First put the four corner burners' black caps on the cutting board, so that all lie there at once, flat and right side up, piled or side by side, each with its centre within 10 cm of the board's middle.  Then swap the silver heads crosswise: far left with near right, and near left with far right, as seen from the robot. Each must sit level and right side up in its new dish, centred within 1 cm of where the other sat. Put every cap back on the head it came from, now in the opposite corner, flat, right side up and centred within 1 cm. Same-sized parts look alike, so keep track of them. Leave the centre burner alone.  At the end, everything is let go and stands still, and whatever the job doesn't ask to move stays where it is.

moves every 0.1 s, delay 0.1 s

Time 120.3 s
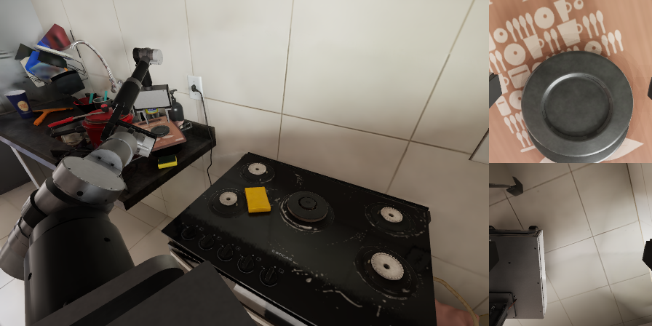C534 R640633213502600503563501423082e623634168 L401612497497597523598498520082e406577399 E551534

L502514499
L501512500
L500509500
L500507500
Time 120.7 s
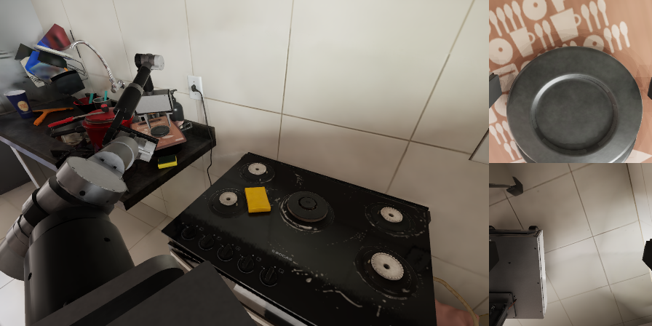C534 R640633213502600503563501423082e623634168 L402617497497597523598498519082e406580399 E551534

L500504500500499500482
L500502500500499500482
L500500500500500500487
L500500500500500500487
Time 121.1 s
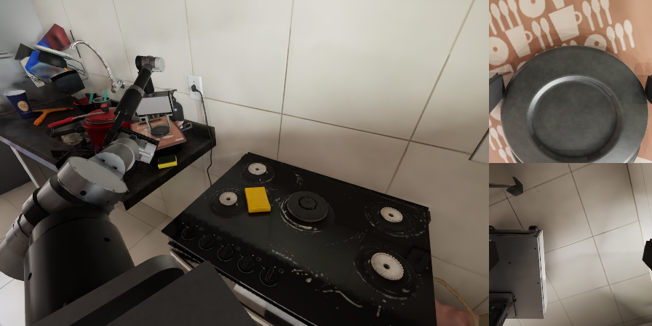C534 R640633213502600503563501423082e623634168 L402618497497597523598498520078e407581399 E551534

L500500500500500500487
hold
L500495500
L500491500
L502482499
L504473497
L516474488501503500490
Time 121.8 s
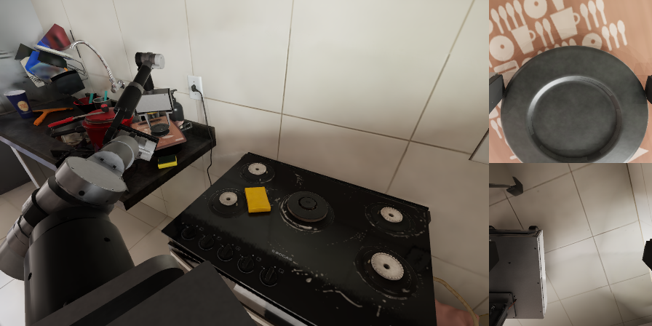C534 R640633213502600503563501423082e623634168 L403614497497597522598499520078e407580399 E551534

L528479480501505500490
L541490471500506500490
L550497464500508500490
L555501461500510501490
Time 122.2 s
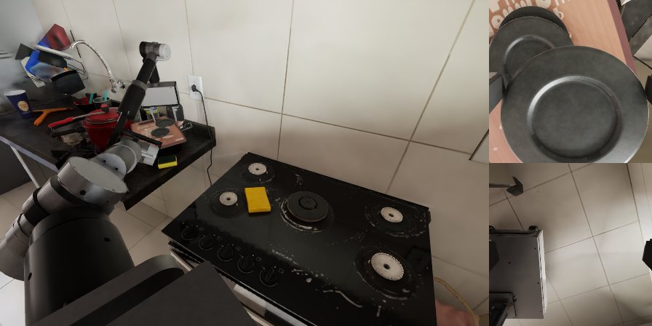C534 R640633213502600503563501423082e623634168 L413606489498597523599499515077e408584398 E551534

L555503460500511501490
L556505461500513500490
L556506461500514500490
L555507460500514500490
